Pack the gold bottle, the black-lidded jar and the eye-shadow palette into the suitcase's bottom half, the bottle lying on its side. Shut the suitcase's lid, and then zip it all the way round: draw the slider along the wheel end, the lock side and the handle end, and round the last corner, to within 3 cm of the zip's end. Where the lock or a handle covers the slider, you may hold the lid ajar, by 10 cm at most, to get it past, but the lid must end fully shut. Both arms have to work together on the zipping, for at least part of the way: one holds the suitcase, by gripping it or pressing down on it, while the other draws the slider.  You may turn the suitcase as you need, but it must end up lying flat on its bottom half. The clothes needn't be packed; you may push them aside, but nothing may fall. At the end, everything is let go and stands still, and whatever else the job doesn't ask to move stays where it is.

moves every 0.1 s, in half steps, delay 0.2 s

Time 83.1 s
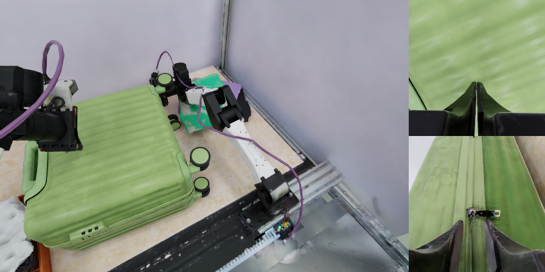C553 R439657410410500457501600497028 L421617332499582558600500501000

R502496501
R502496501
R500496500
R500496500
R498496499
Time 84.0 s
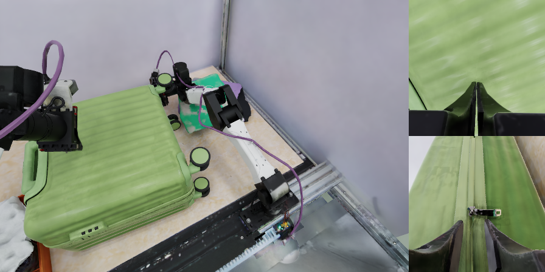C553 R440656410410500457500600498028 L421617332499582558600500501000

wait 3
R490500497498496499500 L500512500500500500508
R479498493498494499500 L500528500
R467496486500490500500 L500536500
R454498481502488501500 L499532497
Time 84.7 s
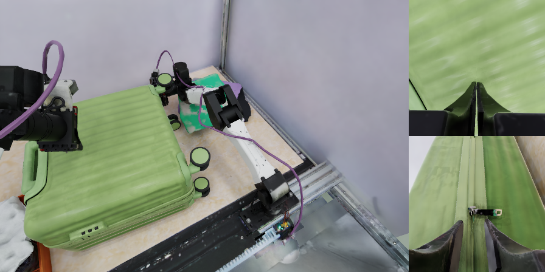C553 R440656410410500457501600497028 L421618333499582557600500501000

R462520469498488499500 L500510500509500500500
R475548463491490495500 L500508500507500499500
R489566466487492490500 L500514500
R499560477491496492500 L501520498
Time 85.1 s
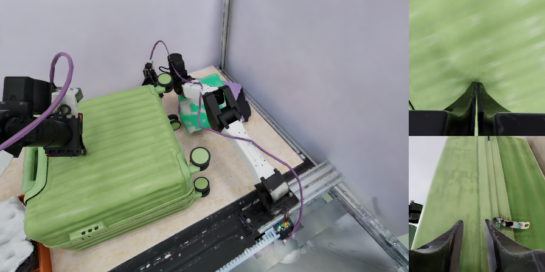C553 R435647409411499454497600503028 L422623333499582557600500501000

R501542482495496497500 L500524496
R499542486495496497500 L499528493
R496542491495496497500 L498530492495500502500
R493542496493496496500 L500532491493500501500
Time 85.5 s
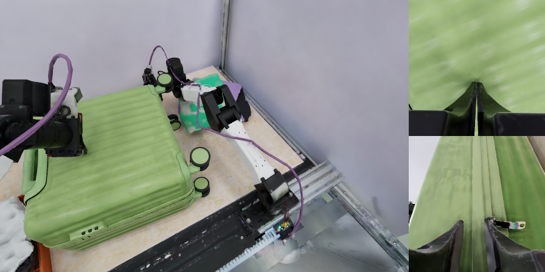C553 R435650407411499454499600500027 L422623333499580560600500501000

R491542500493496496500 L500532491490500501500
R491542504493496496500 L500532491490500501500
R492544502494496494500 L500532491488500500500
R494546499492496493500 L500532491488500500500
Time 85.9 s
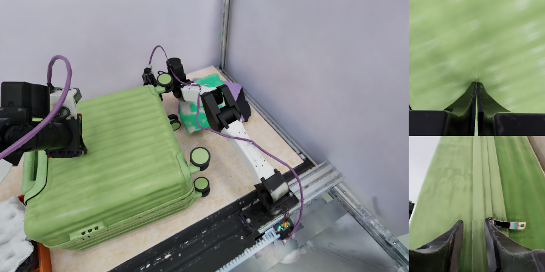C553 R435649407411499454498600501028 L422623333499579562600500501000

R496548495491496492495 L500532491488500500500
R496546495493496496495 L500532491488500500500
R495542497495496497495 L500532491488500500500
R495542497495496497495 L500532491488500500500
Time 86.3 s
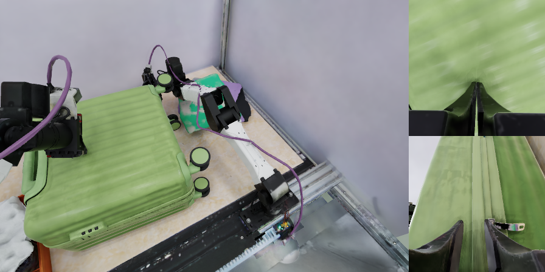C553 R435650407411500454500600500026 L422623333499579562600500501000

R496540495495496497495 L500532491488500500500
R496536495495496497495 L500532491488500500500
R496532495495498497495 L500532491488500500500
R496530495495498497495 L500532491488500500500
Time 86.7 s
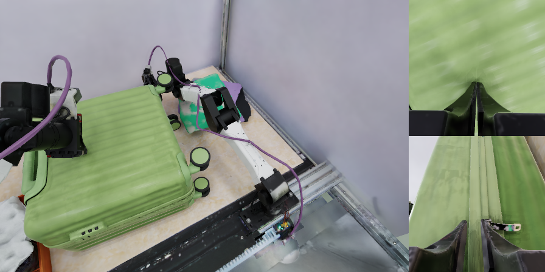C553 R435651407412500453499600500018 L422623333499579562600500501000

R496528495495500497495 L500532491488500500500
R498524496495500497495 L500532491488500500500
R498522496498500496495 L500532491488500500500
R498520496498500496495 L500532491488500500500
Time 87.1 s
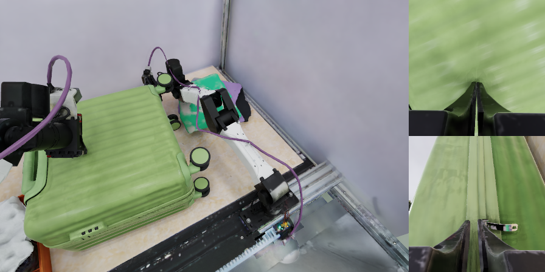C553 R435652407412499452499600500010 L422623333499579562600500501000

R498514496 L500532491488500500500
R498510496 L500532491488500500500
R498510496 L500532491488500500500
R498510496 L500532491488500500500
